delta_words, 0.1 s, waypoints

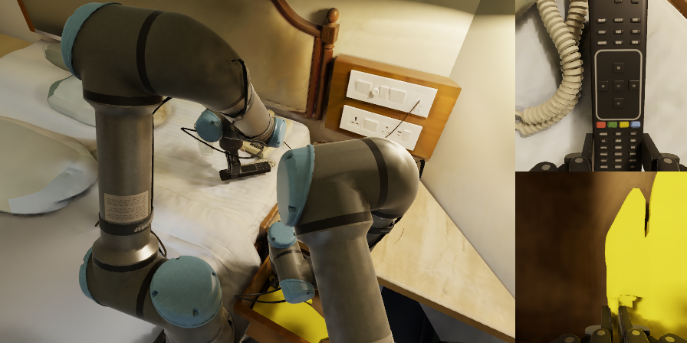R 88 1008 585, 8 99 14, -50 17 -85, 9. L -80 770 839, -1 100 0, 27 0 -96, 41. Camera 1047, 0 68 74, 100 0 0

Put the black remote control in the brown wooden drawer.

R left 20 up 50 near 30 tipaway 0 close 9 L up 35 tipaway 0 close 41
